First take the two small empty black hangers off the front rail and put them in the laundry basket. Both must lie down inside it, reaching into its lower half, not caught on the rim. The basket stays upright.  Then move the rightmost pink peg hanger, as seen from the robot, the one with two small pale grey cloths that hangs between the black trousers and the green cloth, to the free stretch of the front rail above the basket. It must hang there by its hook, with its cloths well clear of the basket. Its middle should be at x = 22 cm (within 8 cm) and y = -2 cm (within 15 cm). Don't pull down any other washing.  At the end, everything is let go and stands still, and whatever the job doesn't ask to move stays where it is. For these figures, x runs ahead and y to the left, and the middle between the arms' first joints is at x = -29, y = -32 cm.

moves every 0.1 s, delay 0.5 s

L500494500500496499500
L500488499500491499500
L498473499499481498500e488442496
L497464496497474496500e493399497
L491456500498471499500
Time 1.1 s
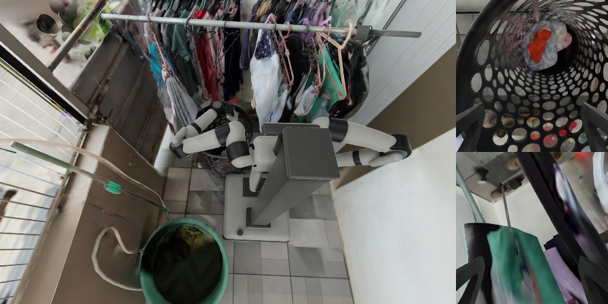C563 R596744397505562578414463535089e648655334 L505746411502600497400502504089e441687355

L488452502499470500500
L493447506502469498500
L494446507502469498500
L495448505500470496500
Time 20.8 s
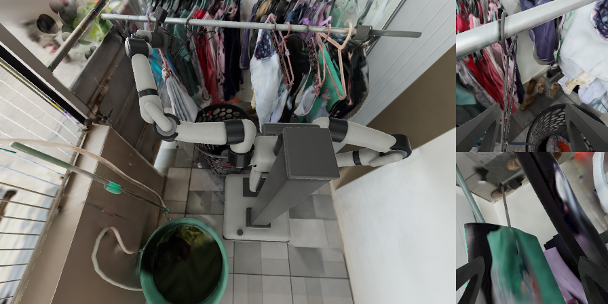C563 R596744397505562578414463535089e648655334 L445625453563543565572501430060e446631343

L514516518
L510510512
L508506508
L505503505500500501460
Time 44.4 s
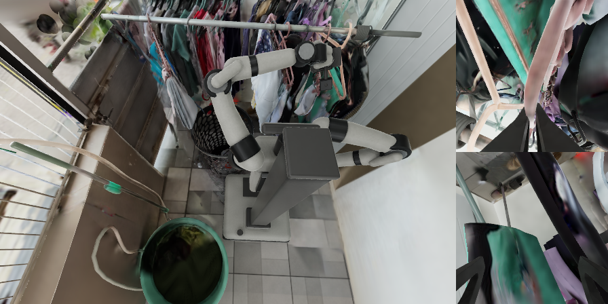C563 R596744397505562578414463535089e648655334 L596634421539571559409537516006e489611370

hold
hold
hold
hold
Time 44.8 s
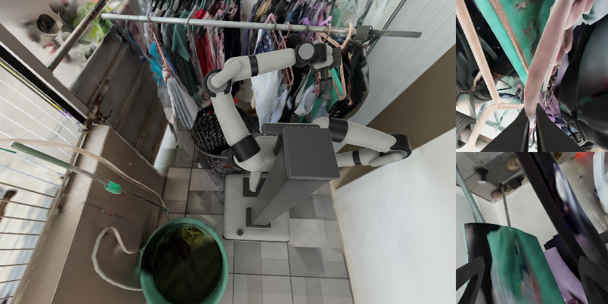C563 R596744397505562578414463535089e648655334 L596634421539571559409538516006e489611370

hold
L500498499
L500495499
L500489500
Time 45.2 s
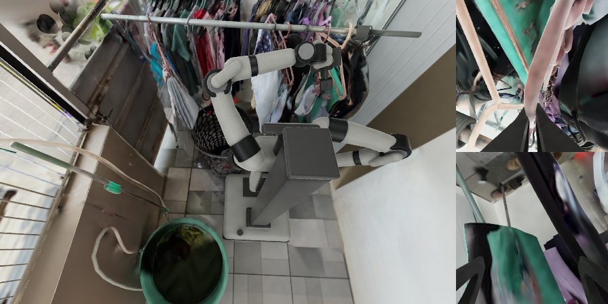C563 R596744397505562578414463535089e648655334 L596634421539571559409538516006e489611370

L500483500
L500479500
L500479499
L500483492
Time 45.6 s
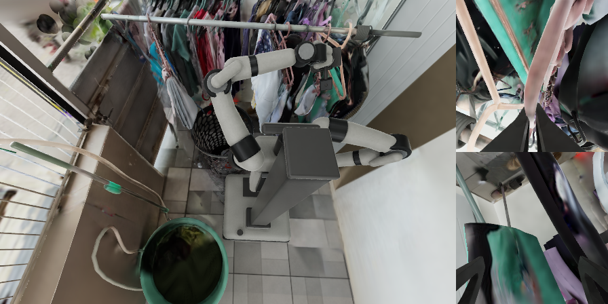C563 R596744397505562578414463535089e648655334 L596634421539571559409538516006e489611370

L501486486
L500489478501502500496
L499491470
L498492476502501500496
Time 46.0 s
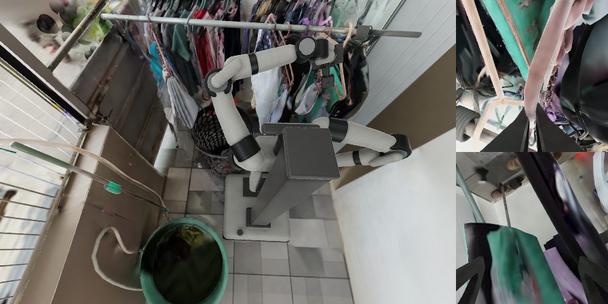C563 R596744397505562578414463535089e648655334 L596630421539572558409537515006e489611370

L498492484e495498495
L498493494e497500499
L498493501
L498496503
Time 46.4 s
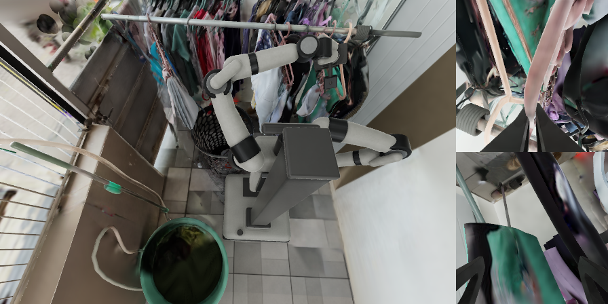C563 R596744397505562578414463535089e648655334 L596628414540572556409537517006e489610368

L498496502
L498496502
L498496503
L499497502
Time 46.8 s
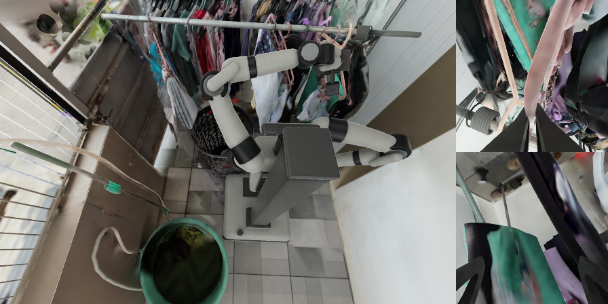C563 R596744397505562578414463535089e648655334 L596627407541572556409537520006e487609365

L499497502
L499498502
L500498501
hold
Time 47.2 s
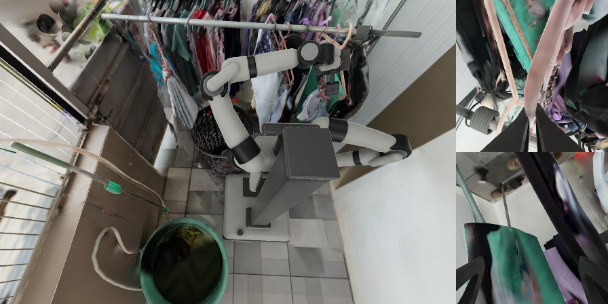C563 R596744397505562578414463535089e648655334 L596627407541572556409537519006e487609365

hold
hold
hold
hold
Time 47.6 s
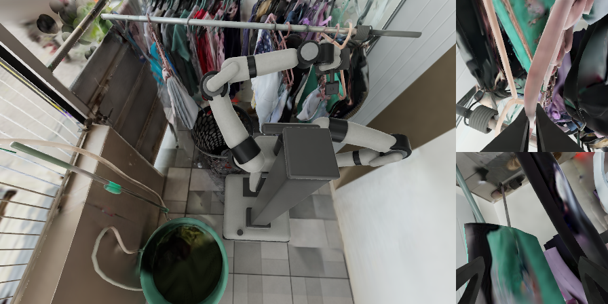C563 R596744397505562578414463535089e648655334 L596626408541572557409537519006e487609365

hold
hold
hold
hold
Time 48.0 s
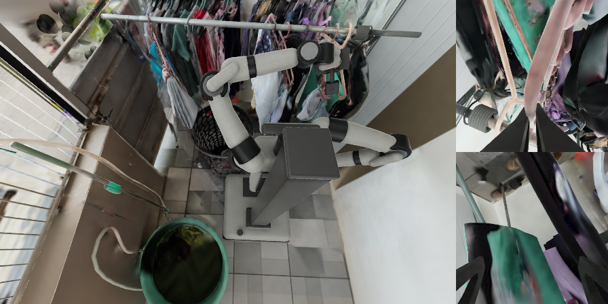C563 R596744397505562578414463535089e648655334 L595626408541572557409537519006e487609365

hold
hold
hold
hold
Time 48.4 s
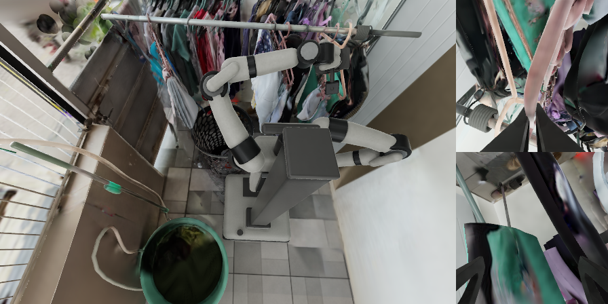C563 R596744397505562578414463535089e648655334 L595626408541572557409537519006e487609365

hold
hold
hold
hold
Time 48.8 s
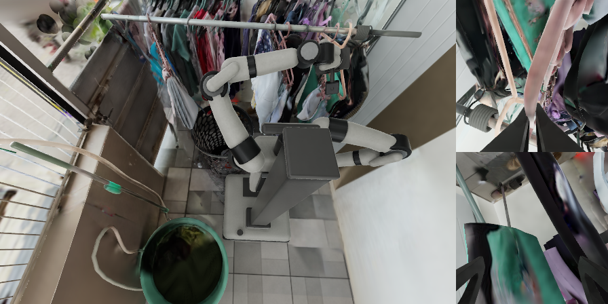C563 R596744397505562578414463535089e648655334 L596626408541572557409537519006e487609365

hold
hold
hold
hold
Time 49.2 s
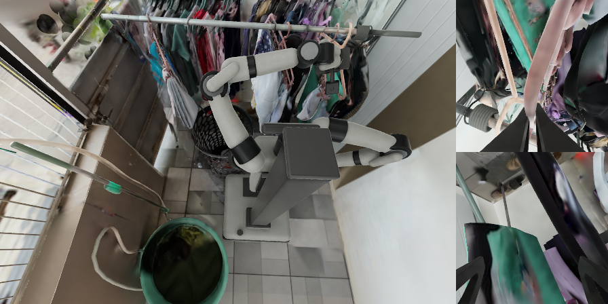C563 R596744397505562578414463535089e648655334 L596626408541572557409537519006e487609365

hold
hold
hold
hold
hold
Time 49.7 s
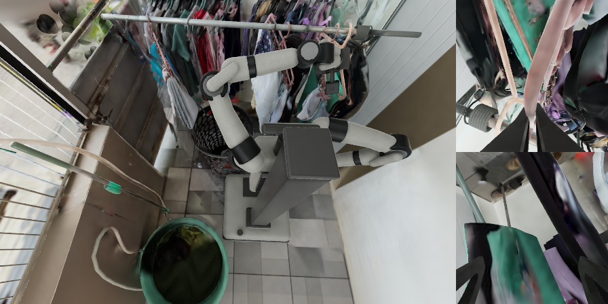C563 R596744397505562578414463535089e648655334 L596626408541572557409537519006e487609365

hold
L496499493500502500496
L492498487500504500496
L484495471499508500496
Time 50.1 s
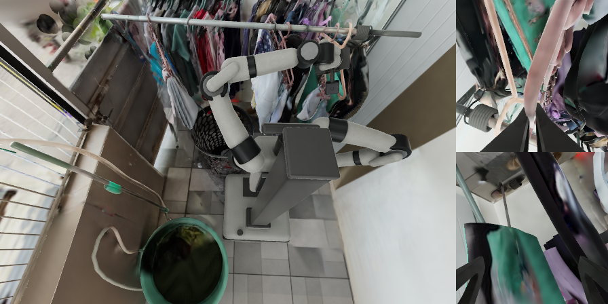C563 R596744397505562578414463535089e648655334 L596626408541572557409537519006e487609365

L479496458498512500496
L472491457499514500496
L468489462499514499496
L463487468498514499496
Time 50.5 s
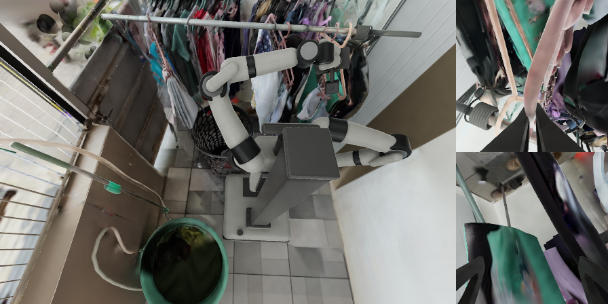C563 R596744397505562578414463535089e648655334 L595625407541571557409537519006e485609364

L460484472499514499495e467515481
L457480477499514498496e470516482
L453481481499515499495
L453482483499514499496
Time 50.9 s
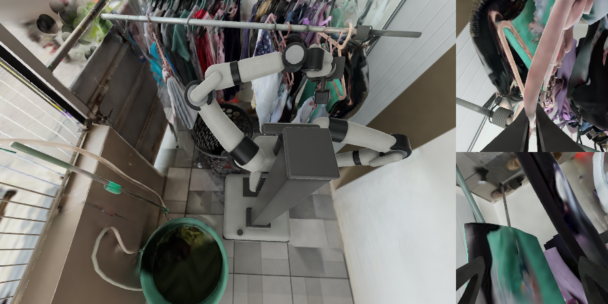C563 R596744397505562578414463535089e648655334 L585621390550572549413536535006e474610357

L452478484500512498496
L452483486501506498496
L452487488502501498496
L452493491503494498496
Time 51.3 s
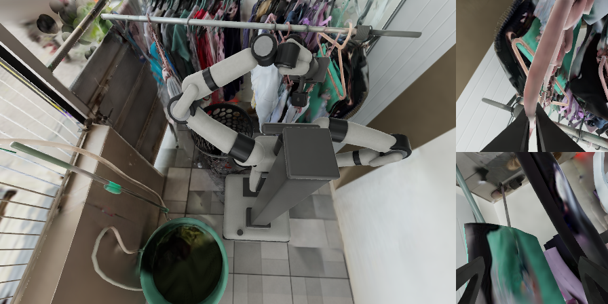C563 R596744397505562578414463535089e648655334 L569613378560571537424536554006e461615348

L451496493505489496496
L451500493506484495496
L451504495505480495496
L452508499504478496496
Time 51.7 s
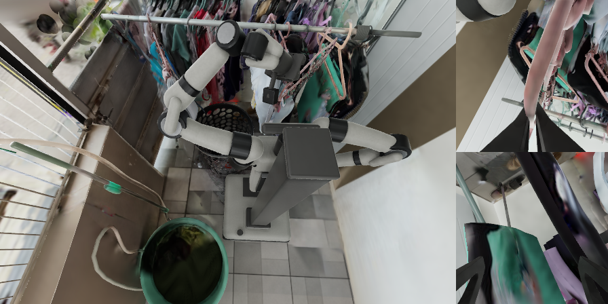C563 R596744397505562578414463535089e648655334 L549605371566569529433536565006e455619336

L455509499503480497496
L457514504499481498496
L458518510495482499496
L459525520491483500496
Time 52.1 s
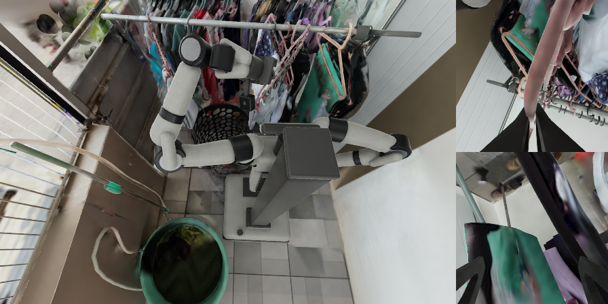C563 R596744397505562578414463535089e648655334 L529602370563562547425536555006e455623310

L461529527489485500496
L467528535490490500496
L473524539492494500496
L480520545494499498496
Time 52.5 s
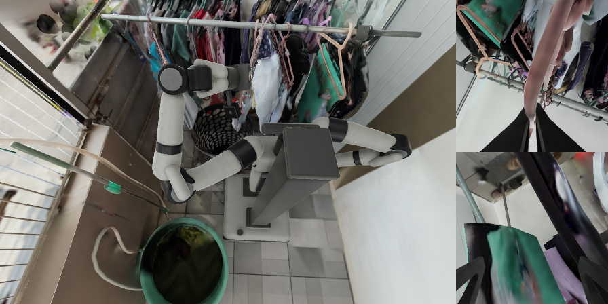C563 R596744397505562578414463535089e648655334 L510606372548558565413537531005e462629291

L485519548496503498496
L489518551497506498496
L492516551498508498496
L495514552498510498496
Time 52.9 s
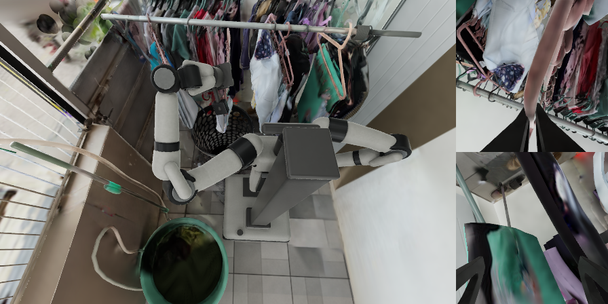C563 R596744397505562578414463535089e648655334 L494617384532568566407536509005e462629293

L498513553498511498496
L502511549497510498496
L505508544498509498496
L505506537499506499496
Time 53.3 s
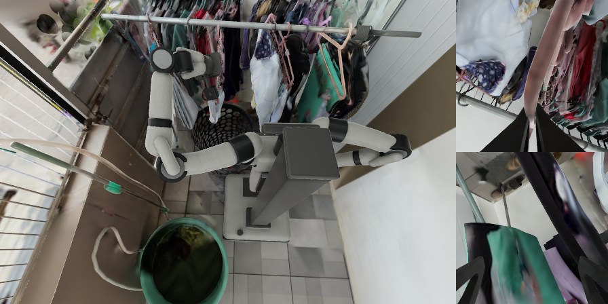C563 R596744397505562578414463535089e648655334 L486623405533570564407536509005e455626308

L505506533498503499496
L506511521498503499496
L506515511499503499496
L505519504
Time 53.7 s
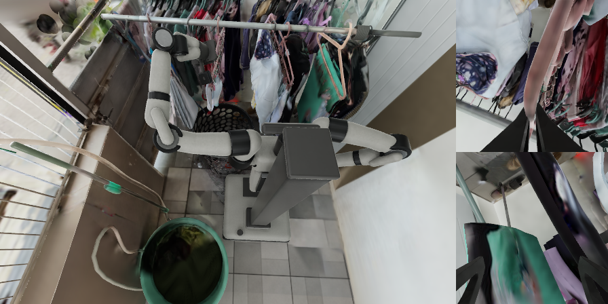C563 R596744397505562578414463535089e648655334 L484627426539571559409537517005e451625330

L502519502
L502514500
L502509499
L503504499
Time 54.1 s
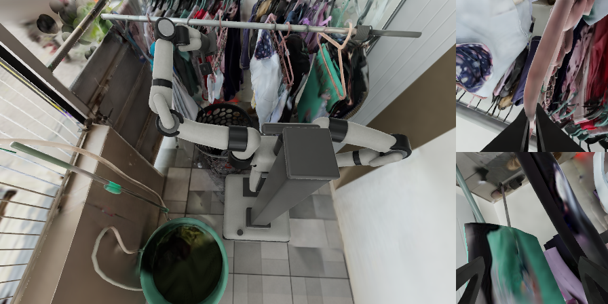C563 R596744397505562578414463535089e648655334 L485630438542571557409537520005e450626343

L503503499
L503502499
L503501499
L504501499
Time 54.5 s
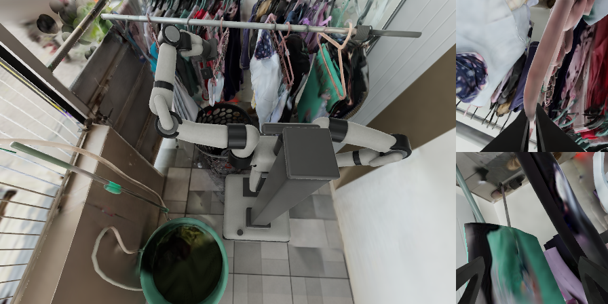C563 R596744397505562578414463535089e648655334 L485636439542571556409537520005e449628342

L504501499
L503501499
hold
hold
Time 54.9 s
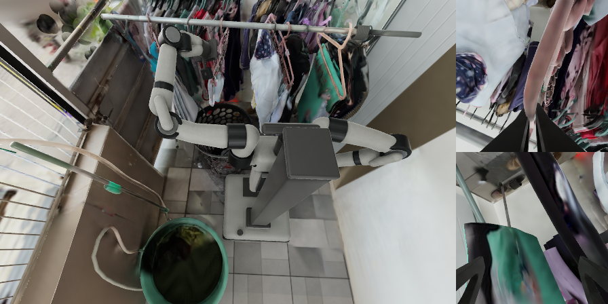C563 R596744397505562578414463535089e648655334 L485636439542571557409537520005e449628342

hold
hold
hold
hold
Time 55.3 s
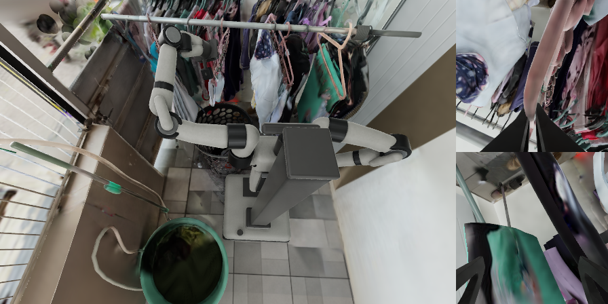C563 R596744397505562578414463535089e648655334 L485636439542571556410537521005e449628342

hold
hold
hold
hold
hold
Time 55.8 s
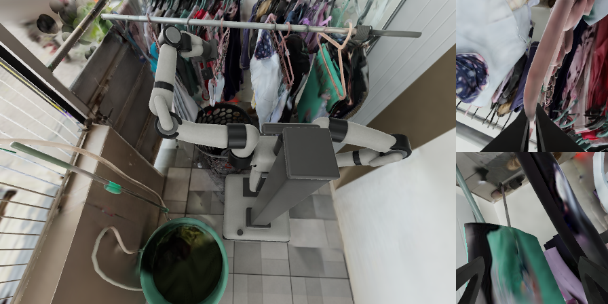C563 R596744397505562578414463535089e648655334 L485636439542571556410537521005e449628342

hold
hold
hold
hold
hold
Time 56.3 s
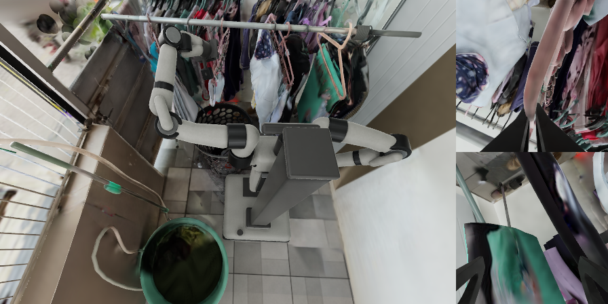C563 R596744397505562578414463535089e648655334 L485636439542571556410537521005e449628342

hold
hold
hold
hold
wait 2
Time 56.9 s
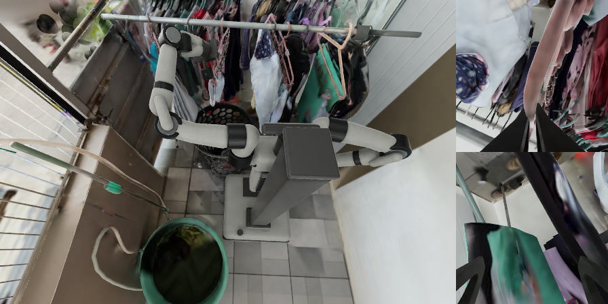C563 R596744397505562578414463535089e648655334 L485636439542571556410537521005e449628342

hold
hold
hold
hold
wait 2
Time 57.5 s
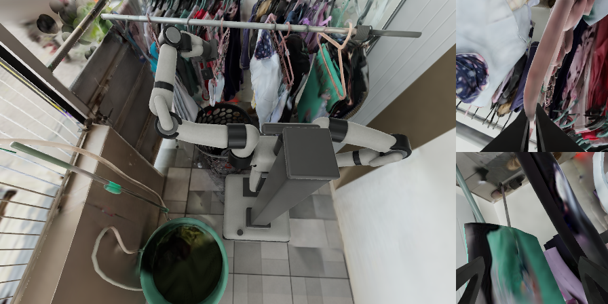C563 R596744397505562578414463535089e648655334 L485636439542571556410537521005e449628342

hold
hold
hold
hold
hold
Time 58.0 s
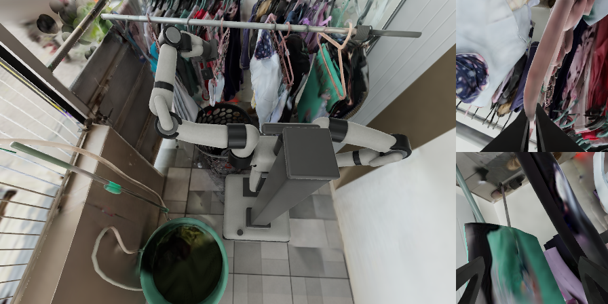C563 R596744397505562578414463535089e648655334 L485636439542571556410537521005e449628342

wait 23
L500500500500500500514
L500500500500500500506
hold
hold
hold
hold
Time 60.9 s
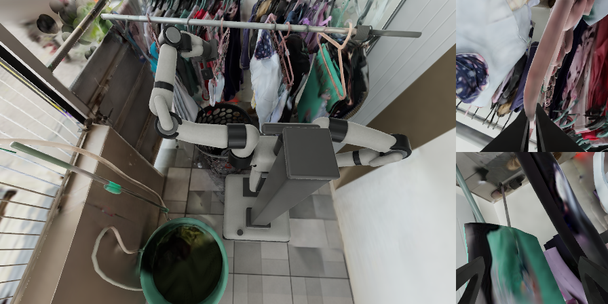C563 R596744397505562578414463535089e648655334 L485636439542571556410537521006e449628342

hold
L499499500500499500528
L499499500500499500528
L499499500501500500516
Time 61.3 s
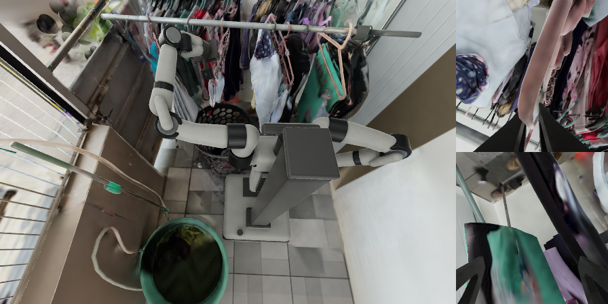C563 R596744397505562578414463535089e648655334 L485636439542571556410537521011e448628342

hold
hold
hold
hold
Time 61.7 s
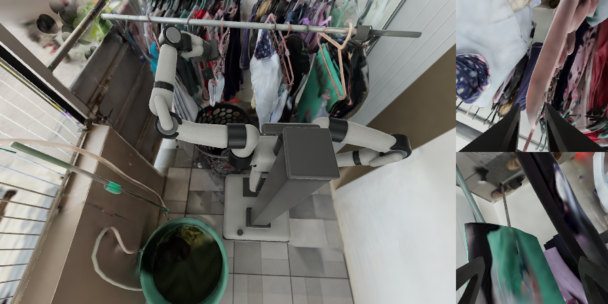C563 R596744397505562578414463535089e648655334 L486636439543571556410538521030e448628342

L495492493500500500511
L490483486500500500511
L484474475501498500506
L482470469503497501500
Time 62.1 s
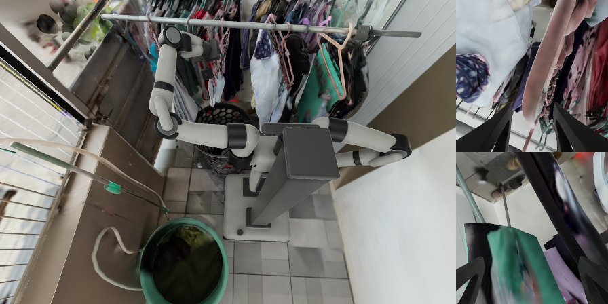C563 R596744397505562578414463535089e648655334 L486636438543571556410538521039e448628342

L482479460506493502500
L482490455508489501500
L487496462506491501500
L488495475505492501500
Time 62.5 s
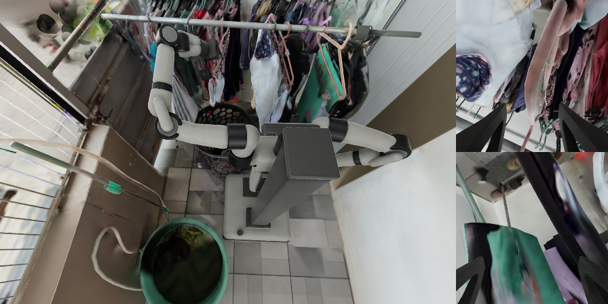C563 R596744397505562578414463535089e648655334 L484633435544571556410539521049e449627339

L497497489503497500500
L500501495
hold
hold
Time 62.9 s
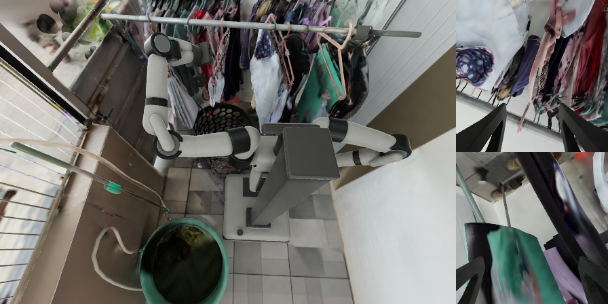C563 R596744397505562578414463535089e648655334 L477626420537566565408537515049e452624321

hold
hold
hold
hold
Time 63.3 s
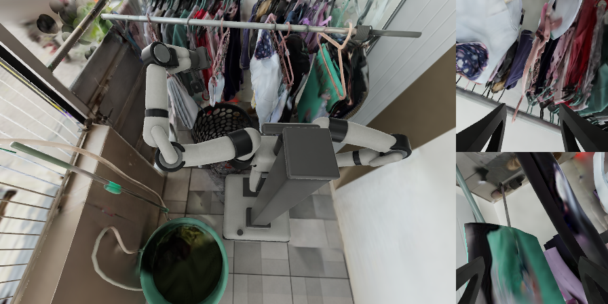C563 R596744397505562578414463535089e648655334 L474625416534564569407536512049e454624312

hold
hold
hold
hold
hold
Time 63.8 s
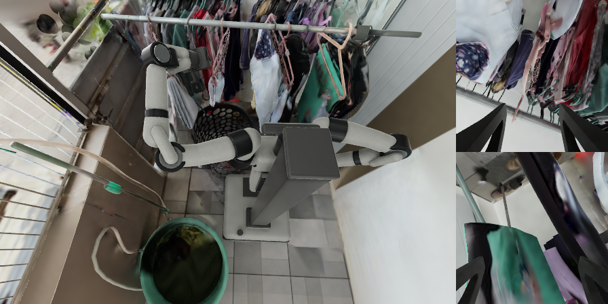C563 R596744397505562578414463535089e648655334 L474625416534564569408536512049e454624312

hold
hold
hold
hold
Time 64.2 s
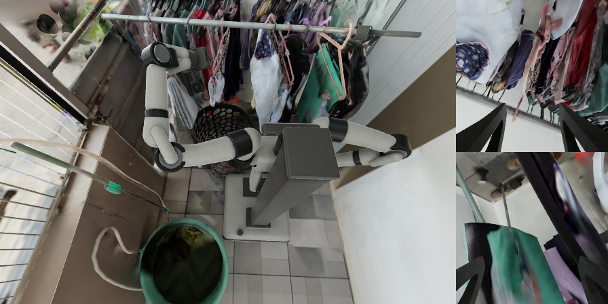C563 R596744397505562578414463535089e648655334 L474625416534564569408536512049e454624312

hold
hold
hold
hold
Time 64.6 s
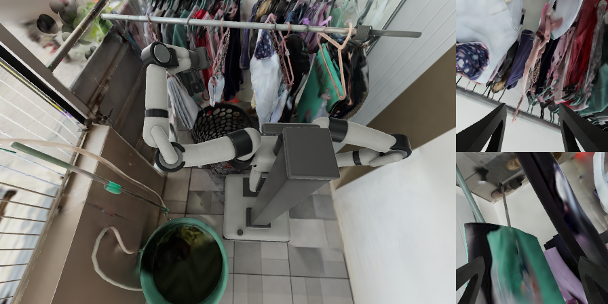C563 R596744397505562578414463535089e648655334 L474625416534564569408536512049e454624312

hold
hold
hold
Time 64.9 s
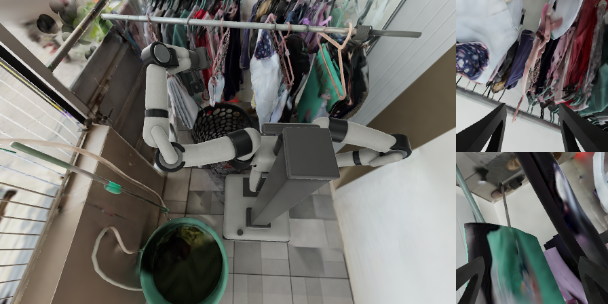C563 R596744397505562578414463535089e648655334 L474625416534564569408536512049e454624312

hold
hold
hold
hold
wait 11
done
